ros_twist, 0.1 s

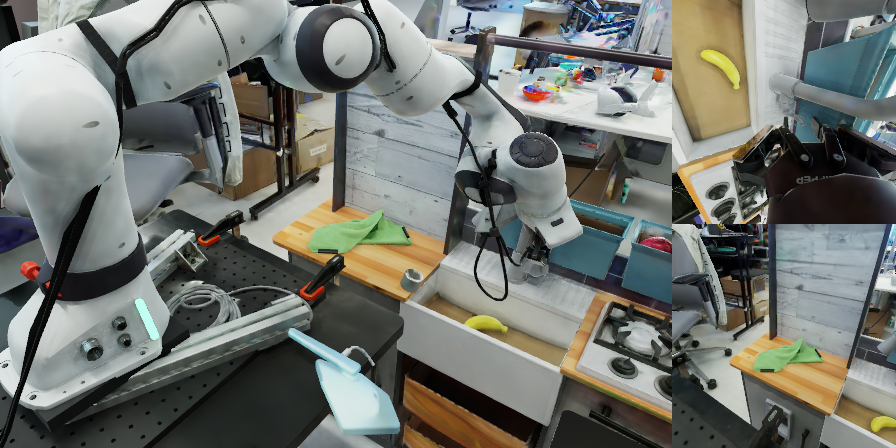R 734 -375 105, 54 -4 -84, 83 12 54, 42. Camera -227 -594 722, 66 54 -53, 63 -77 0

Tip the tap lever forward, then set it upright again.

twist: {linear: {x: 0.000, y: 0.000, z: 0.000}, angular: {x: 0.00, y: 0.00, z: 0.00}}
gripper: {position: 0.042}
